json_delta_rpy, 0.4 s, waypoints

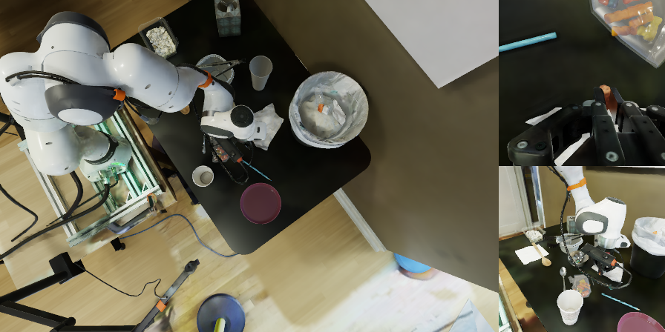R 500 -224 70, 1 2 -100, -15 99 2, 11. Camera 383 -440 1104, 8 10 -99, 86 -52 2

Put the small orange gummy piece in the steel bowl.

{"arm": {"position": {"x": -7.3, "y": 153.5, "z": 23.9}, "rotation": {"roll": 1.1, "pitch": -0.8, "yaw": -2.5}, "grip": 0.00}}
